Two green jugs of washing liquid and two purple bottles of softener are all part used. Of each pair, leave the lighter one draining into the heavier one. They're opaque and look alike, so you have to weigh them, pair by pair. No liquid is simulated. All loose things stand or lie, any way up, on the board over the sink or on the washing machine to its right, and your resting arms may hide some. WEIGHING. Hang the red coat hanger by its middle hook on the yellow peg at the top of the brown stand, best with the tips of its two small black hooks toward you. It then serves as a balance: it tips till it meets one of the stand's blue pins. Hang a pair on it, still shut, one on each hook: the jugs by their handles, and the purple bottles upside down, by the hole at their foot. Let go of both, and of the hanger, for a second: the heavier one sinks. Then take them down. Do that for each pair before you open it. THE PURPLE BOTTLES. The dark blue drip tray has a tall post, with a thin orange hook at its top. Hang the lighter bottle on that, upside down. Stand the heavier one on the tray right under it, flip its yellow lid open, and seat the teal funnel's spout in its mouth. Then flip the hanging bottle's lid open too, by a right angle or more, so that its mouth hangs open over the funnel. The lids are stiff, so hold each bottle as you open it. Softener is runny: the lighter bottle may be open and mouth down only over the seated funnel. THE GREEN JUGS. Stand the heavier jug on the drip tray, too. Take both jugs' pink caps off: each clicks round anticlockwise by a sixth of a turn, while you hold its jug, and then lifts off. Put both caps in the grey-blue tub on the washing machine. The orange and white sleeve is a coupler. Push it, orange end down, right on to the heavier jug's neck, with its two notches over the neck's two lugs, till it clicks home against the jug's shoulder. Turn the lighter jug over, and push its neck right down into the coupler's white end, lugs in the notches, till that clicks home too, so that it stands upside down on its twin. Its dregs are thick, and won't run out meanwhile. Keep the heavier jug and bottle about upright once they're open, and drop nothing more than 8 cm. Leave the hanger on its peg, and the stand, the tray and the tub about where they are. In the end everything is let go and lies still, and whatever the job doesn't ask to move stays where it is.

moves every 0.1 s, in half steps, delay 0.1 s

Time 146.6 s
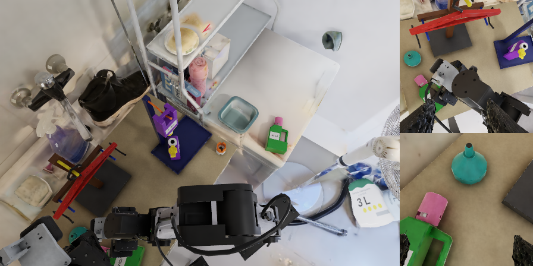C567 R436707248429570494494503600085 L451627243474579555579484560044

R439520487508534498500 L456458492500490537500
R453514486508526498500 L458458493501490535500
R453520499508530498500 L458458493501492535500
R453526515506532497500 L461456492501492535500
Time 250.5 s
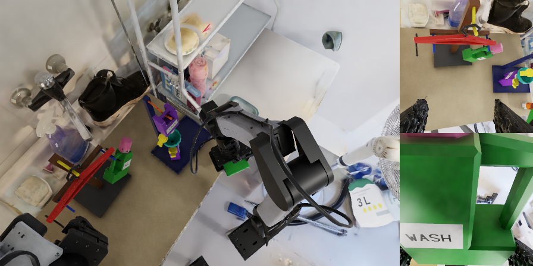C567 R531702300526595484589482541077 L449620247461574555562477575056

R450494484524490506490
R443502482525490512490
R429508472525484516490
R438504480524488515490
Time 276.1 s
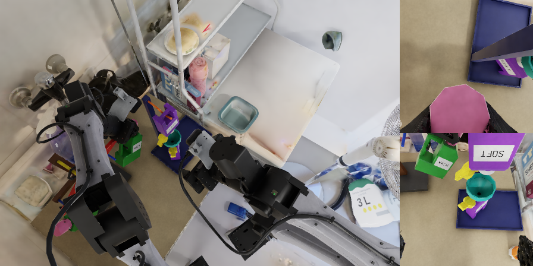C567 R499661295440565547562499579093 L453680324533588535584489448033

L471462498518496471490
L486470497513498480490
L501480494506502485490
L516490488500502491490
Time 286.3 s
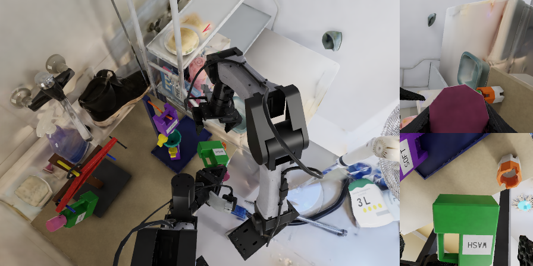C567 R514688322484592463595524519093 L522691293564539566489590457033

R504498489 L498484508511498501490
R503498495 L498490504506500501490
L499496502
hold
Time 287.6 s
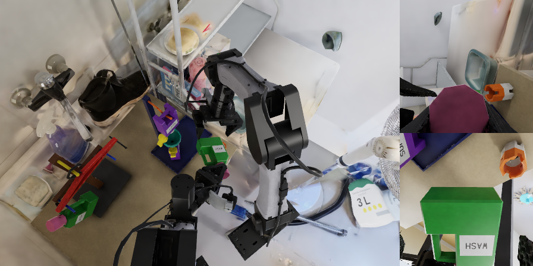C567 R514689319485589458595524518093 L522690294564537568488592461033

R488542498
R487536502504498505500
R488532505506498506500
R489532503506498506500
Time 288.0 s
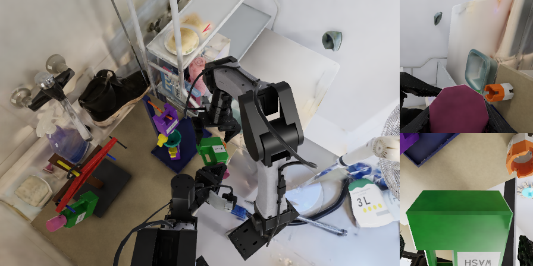C567 R513694316486588454595525518093 L522690294564537568488592462033

R487528507507498504500
R488524509507500504500
R489522508507500504500
R493524505505500503500
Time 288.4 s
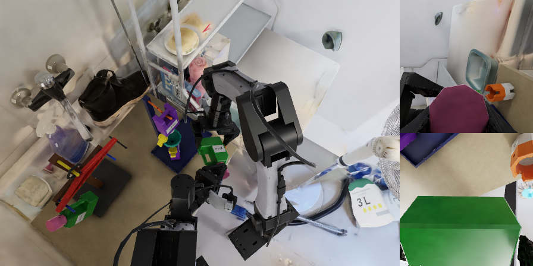C567 R513696315486588454595525519093 L522689294564536568488592462033

R492524502
R492520507
R490516510505500503500
R491512513505502503500
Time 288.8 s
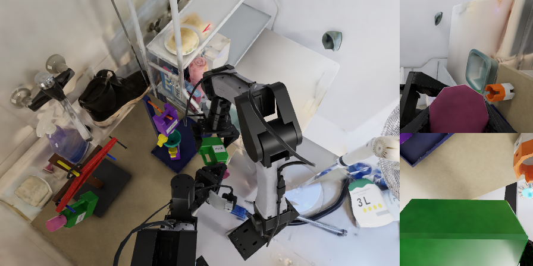C567 R513698314486588454595525519093 L522690294564537568488592462033

R492512514505502503500
R492512514505502503500
R493512512505500503460
R494510511504500502460
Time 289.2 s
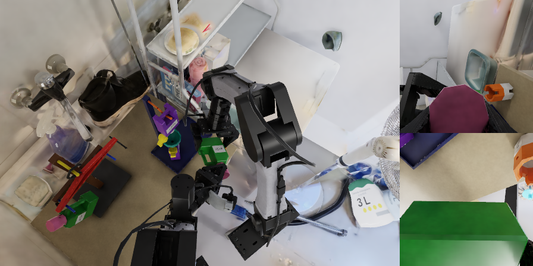C567 R512699314485588455595526519077 L522690294564537568488591461033

R496506507504500502460
R496506507504500502460
R496504507504500502460 L501496503
R496504507 L501496503
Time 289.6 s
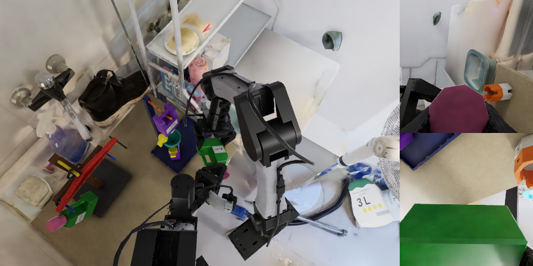C567 R512700314485588455595526519077 L522690294564538567488591460033

R496504507 L501496503
R496504507 L501496503
R496504507 L499496502
R496502507 L501496503
R498502508 L501496503
R498502508 L502496501
R497502505 L501496503
R497502505 L501496503
R497500505 L501496503
R497500505 L501496503
R499500506 L501496503
R500500504 L502496501
R500500504 L502496501
R500500504 L502496501
R498500504 L501496503
R500500504 L501496503
R500500504 L501496503
R500500504 L501496503503500499526
R498500504 L501496503503500499526
L506508489496506500523
R506492485493500496490 L510532474486510501500
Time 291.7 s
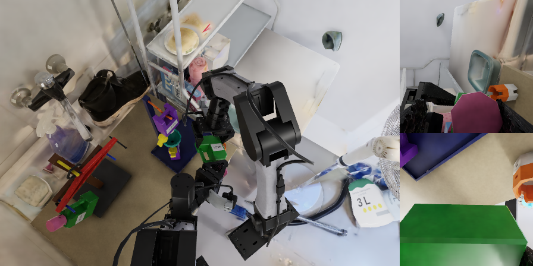C567 R511701317484590459594527520077 L522689295564535568488592463058

R506492485492500498490 L489520453482506499500
R506492485492500498490 L467508436480502496500
R506492485493500496490 L462508436480498496500
R509496491496498495490 L450508438475490491500
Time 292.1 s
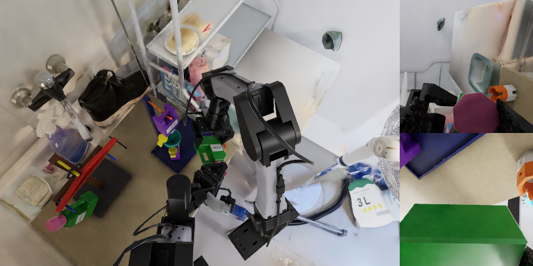C567 R510700316481588456594529517077 L519685290566534566489592463058

R512500495498496495490 L441512442468482487500
R513500498500496496490 L448520449468482487500
R509500496 L448532446458474481500
R506498494 L443554441442468473500
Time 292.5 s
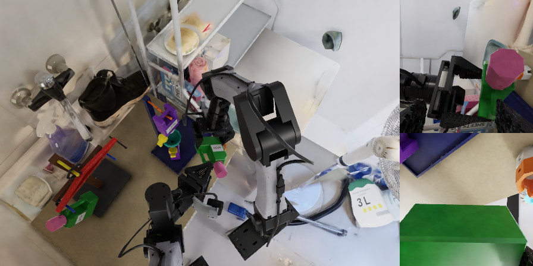C567 R511700316484589457595526519077 L510675289562528573495595468058

R503496495 L455562445444472474500
R503496495 L450554454445468472500
R501496494 L450552459442466468500
R501496494 L456548464447470471500
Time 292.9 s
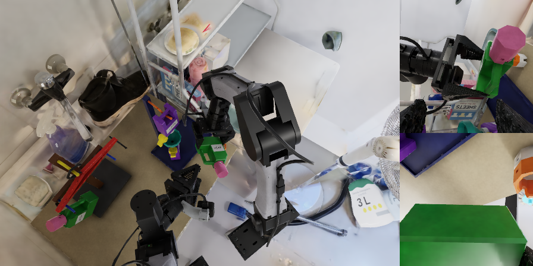C567 R511700316484589457594526520077 L501674286553530579508591460058

R501496494 L449532472450466470500
R501496494 L445524476449462465500
R501496494 L454526477453466469500
R501496494 L452520476452464467500
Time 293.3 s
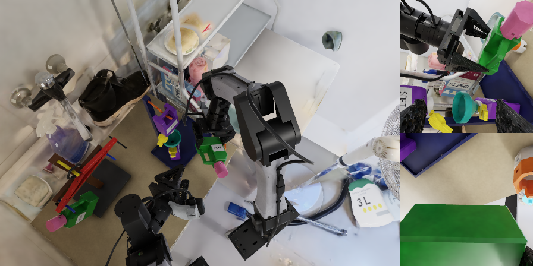C567 R511700316484589457594526520077 L491668286543532584521587456058

R501496494 L449520472449460465500
R500498496 L453526474452462467500
L451518468452458467500
L449520460450454463500
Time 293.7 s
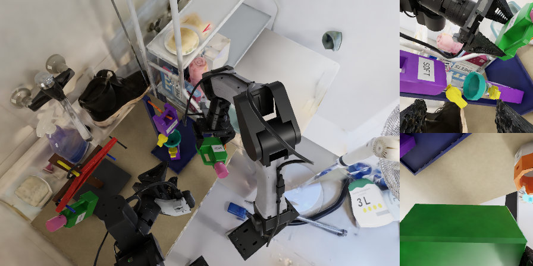C567 R512700315485588456595526519077 L484662285535535587534582453058

L457526462454460468500
L459520454454456468500
L459522446451452464500
R495502504504500502490 L452510434451444461500
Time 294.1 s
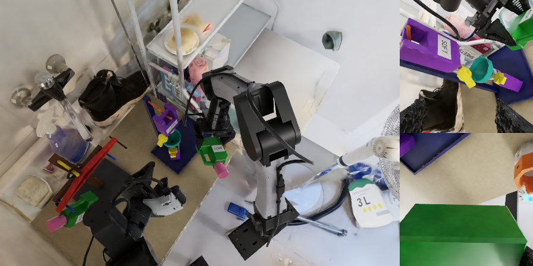C567 R512700315485588456595526519077 L477655283523539589549575455058

R495504509505498503490 L453504428453440461500
R495492484511494506490 L461512421452438458500
R496480461515490506490 L466518417453438456500
R495466438521486507490 L470526422455442457500
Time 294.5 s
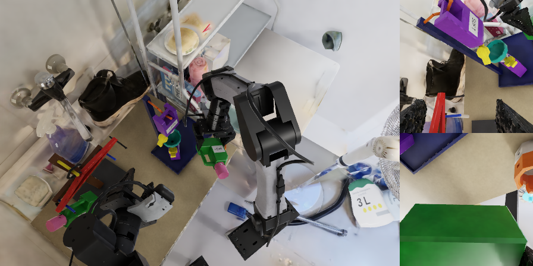C567 R513700311486588454595526520077 L470644275504543590564568464058

R487450440529484509490 L473530428458448461500
R485450444533486511490 L477534435459452462500
R488468468527490508490 L484542446464462466500
R484474466528490507490 L483536447466462467500
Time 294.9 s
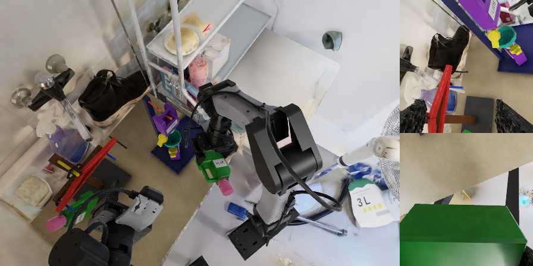C567 R512692299486591461591527531077 L465638269491549587575560473058

R476472461530488507490 L481532444466460466500
R473466449535484508490 L476520441467456468500
R457472454539482508490 L476516441469456469500
R447488459541482509490 L475522445468458466500
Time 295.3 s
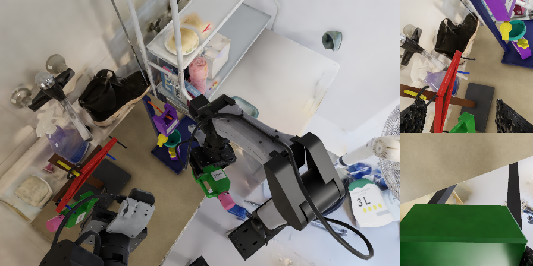C567 R509687289487594468587526542077 L463633265482552584580557482058

R441502465537486507490 L476528448467460464500
R433516477532486504490 L476532452469462465500
R422524489529484505490 L479534452469464465500
R412532490525482505490 L480534453470464467500
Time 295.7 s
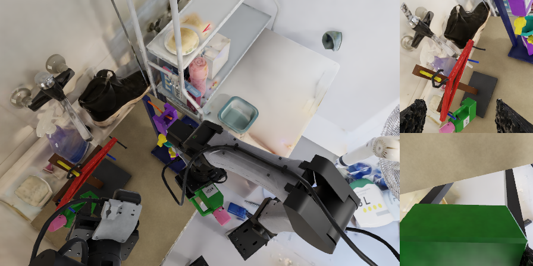C567 R501687277492597477578520560077 L458626260473556578585552492058

R429528504520490504490 L486540460473470469500
R418526516521492507490 L487542461475472470500
R402522524524490511490 L486540460475472470500
R385530519524486511490 L481532460475470470500
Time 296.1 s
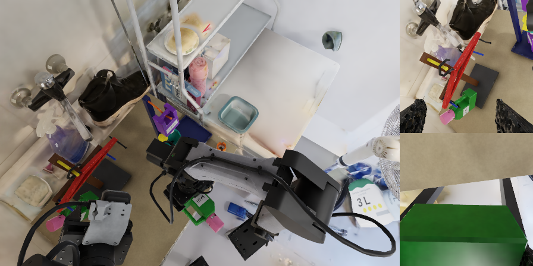C567 R494692273500598479572514567077 L456623257468559575587549498058

R405522519521490512490 L487538465476474473500
R408526518522492514490 L490542465476476473500
R404530518526490514490 L491542463477474471500
R389540510528486515490 L486536463477474471500
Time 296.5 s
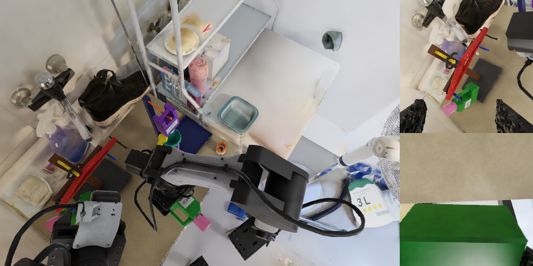C567 R485696272503598482567511573077 L454621256465560572588548503058

R404530513524490515490 L487540465478476474500
R408534509524492518490 L490544465479476472500
R409540503526492519490 L493544464479476472500
R403552490529488518490 L491540463479474472500
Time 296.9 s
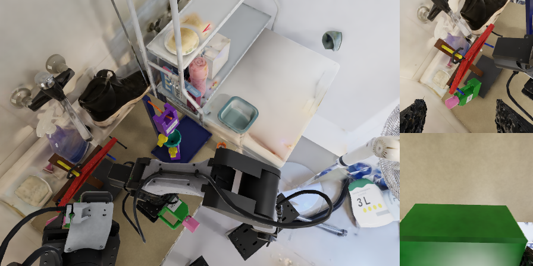C567 R475703269505599490560505580077 L452618254462561569588546508058

R414542494524492518490 L493542467479478472500
R435546510520498518490 L492544466479476472500
R453550522515504518490 L490544465479476472500
R462548523515504515490 L492544466479476472500
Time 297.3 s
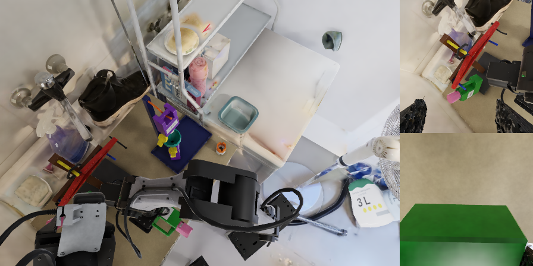C567 R470711266505600495554502584077 L451616252459563567589545512058

R472552521511504513490 L492544466479478472500
R476550519512504511490 L493546467479478472500
R476548519511504513490 L495546468480480473500
R474544518511504513490 L497546469480480473500
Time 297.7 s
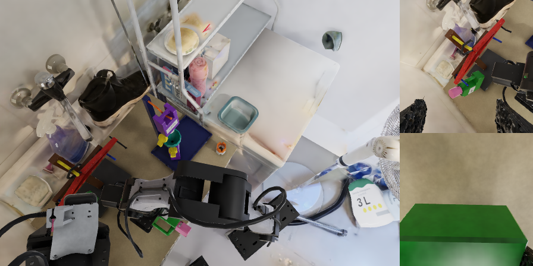C567 R470718266505600495554501584077 L450615251458564564589544515058

R476532519511504513490 L499548470482482474500
R474526518509504512490 L499546472481484476500
R477526517509504512490 L498548471481484476500
R480530516510504510490 L499546472481484476500
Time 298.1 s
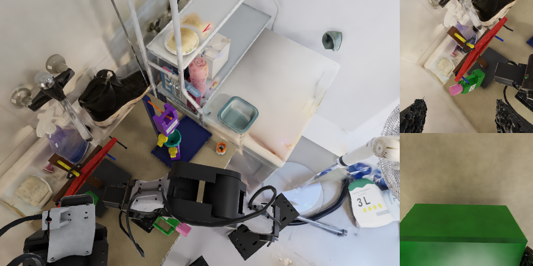C567 R470721266505600496554501584077 L449614250457564563589543517058

R482532515510504510490 L497546473482482474500
R482530515509504509490 L497546473482482474500
R481524517510504510490 L497546473482482474500
R480518516510504510490 L498548474481484476500
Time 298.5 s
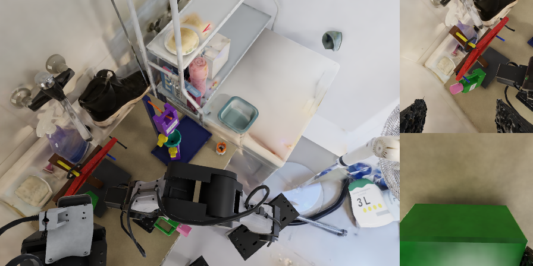C567 R470724266505600496554501584077 L449614250456564562588543518058

R480514516510504510490 L500550475481486476500
R480512516510504510490 L500550475481486476500
R481512517510504510490 L500550475481486476500
R481512517510504510490 L501544478485488478500
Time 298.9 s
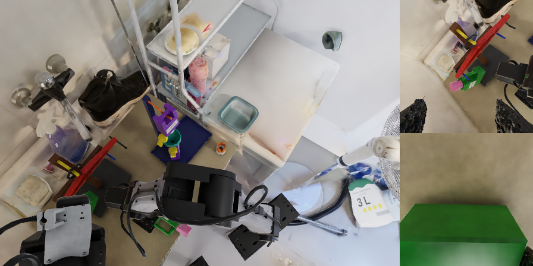C567 R470724266505600496555501584077 L448616249456568559589540520058

R482512515509504509490 L505534482488492484500
R483508511505504507490 L509520487492496489500
R486504508503502506490 L510512494497498494500
R490504506 L505506498
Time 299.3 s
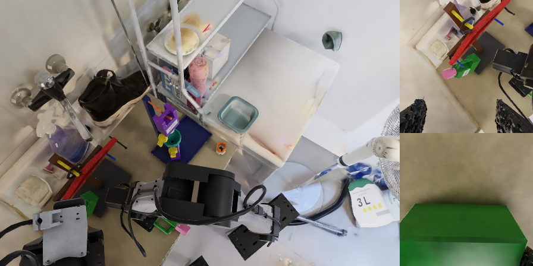C567 R469725268503600499556499583077 L448619246459574554591535521058

R492504502
R496502500
hold
hold
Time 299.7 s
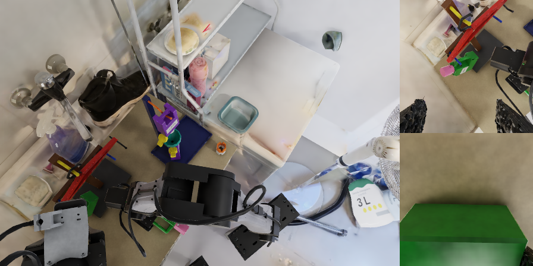C567 R468725268502600500556499583077 L449620246459574553591535522058

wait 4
R493474508504494505490 L498502499499500502500
R489446517511488509490 L495504497496498503500
R484418525518482512490 L492504493495498502500
R484412525517484514490 L490506492495496502500
R476392523519484520490 L490504492494496503500
R476388519520486522490 L493504492494496503500
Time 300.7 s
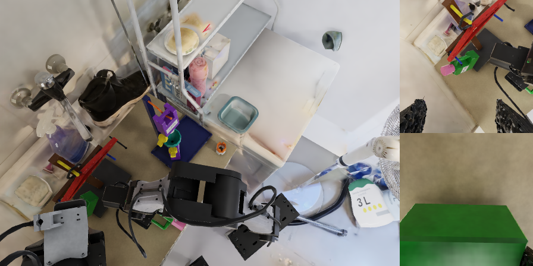C567 R465720271495600506552498586077 L448620246459574553591535522058

R480386516520486525490 L491504491494496503500
R472406517526482528490 L491504491495496502500
R464428515532476529490 L493504492495496502500
R449472510537472532490 L494504494
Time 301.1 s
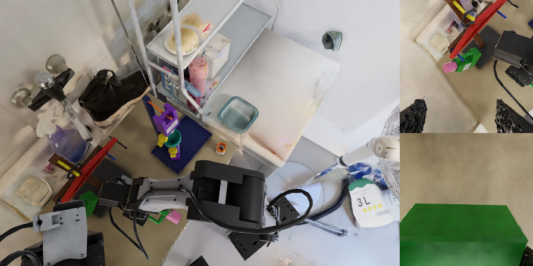C567 R461709274482597515546495589077 L448620245457575551590536523058

R432500508540470536490 L496504495
R423514512541470541490 L494504494
R415528517543470542490 L496504495
R421524523545470543514 L496504498
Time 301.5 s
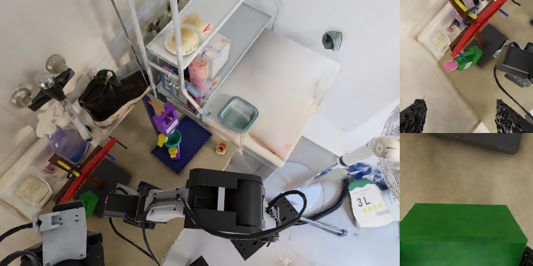C567 R456716274468591526534485593077 L447620245456575550590537523058

R421508527544470545500 L496502498
R423478533547470547513
R418448528545470550500
R414420512543472554500
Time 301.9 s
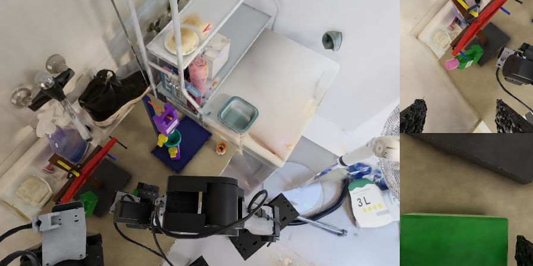C567 R450722276451580535522473594090 L447620244456575549590537524058

R417410498541472554500
R423412478537472553500
R431414464536472554500
R436418455536476554500
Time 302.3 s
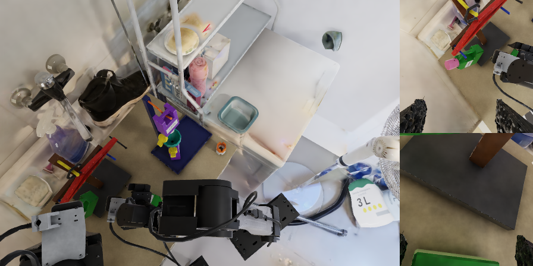C567 R441716275431561538516462591090 L447621244456576549590537524058

R438420450538478555500
R438422455541484554500
R439424462543490555500
R443438475541498550500
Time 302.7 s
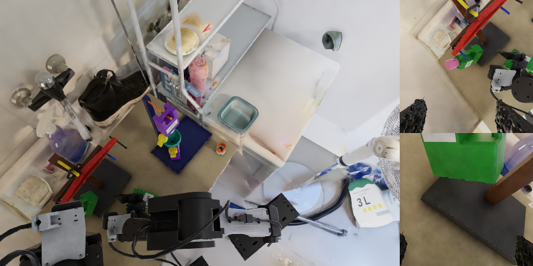C567 R436714267417542537512448585090 L447621244456576549590537524058

R442442484537502545500
R447444489531504540500
R460442494521504532500
R464444499512504527500
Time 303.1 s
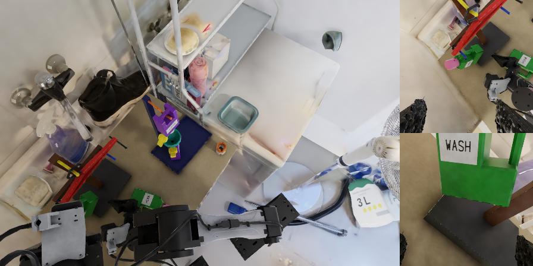C567 R431715265413526542518437576090 L447621244456576549590537524058

R467450502506502522500
R465458501503502520500
R466466504503502515500
R468472505501500514500
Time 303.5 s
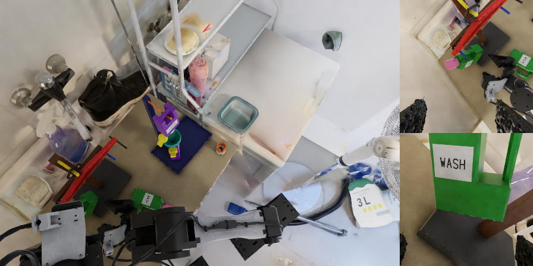C567 R428713265412521543521436574090 L447621244456576549590537523058

R468472505501500514500
R472472505500500512500
R476470503500500512500
R479468500500498512500
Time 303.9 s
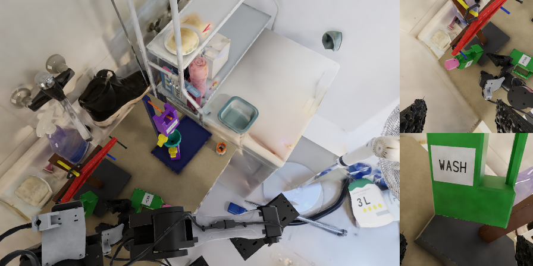C567 R426714266412520543522436574090 L447621244456576549590537523058

R480470498500498512500
R480470498500498512500
R480470498500498512500
R483472498500498509500
R489478499499498506500
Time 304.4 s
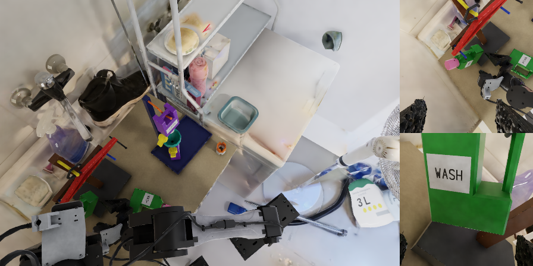C567 R425712266412517544524437573090 L447621244456576549590537523058

R495484497
R495484497
R495484497
R495486497
R495486497
R496486498
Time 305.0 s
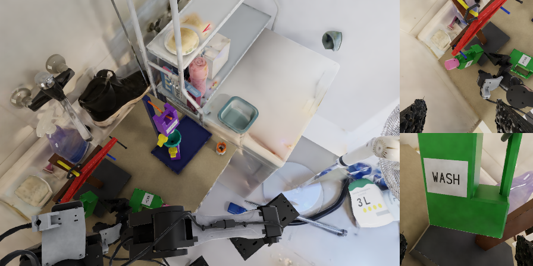C567 R424712266411517543524437574090 L447621244456576549590537523058

R496486498
R496488498
R498492499
hold
hold
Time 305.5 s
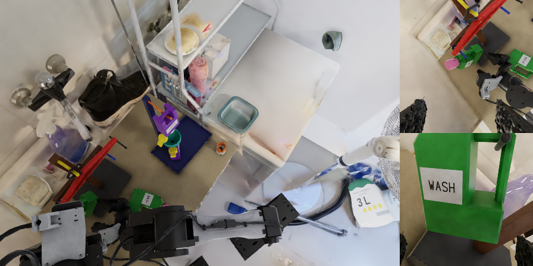C567 R424710266411516543525437574090 L447621244456576549590537523058

hold
R484502509502500501500
R466502520
R469502519
R485516515
R504540502503498486500
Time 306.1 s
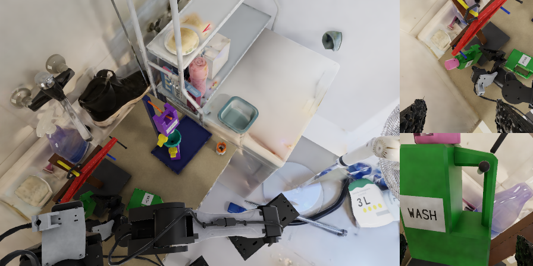C567 R419706269411510544529439574090 L447621244456576549590537523058

R506548494502496483500
R489548503502498483500
R474546513502498485500
R468542521501500489500
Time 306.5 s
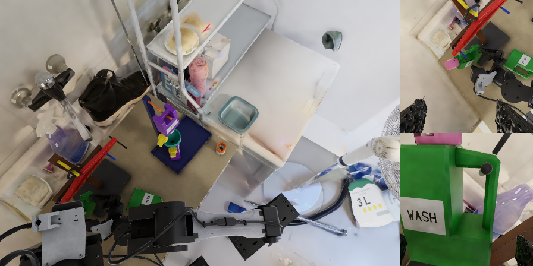C567 R416705268410510543528439574090 L447621244456576549590537523058

R473548524501502489500
R490560518502502485500
R502568508501500482500
R509570505502500480500
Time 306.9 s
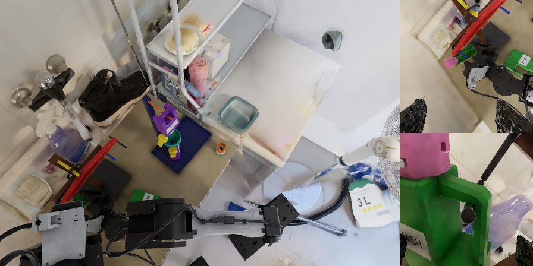C567 R412702271410507543531440574090 L447621244456576549590537523058

R511570504502500480500
R511570506502502480500
R511570506502502480500
R511562506501502482460
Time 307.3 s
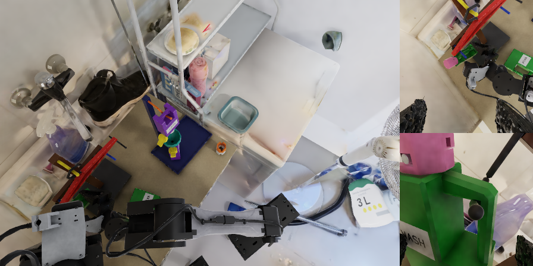C567 R412706271410510543528438574090 L447621244456576549590537523058

R509542505500502488460
R507522504501502494460
R507522504501502494460
R508520502501500494460
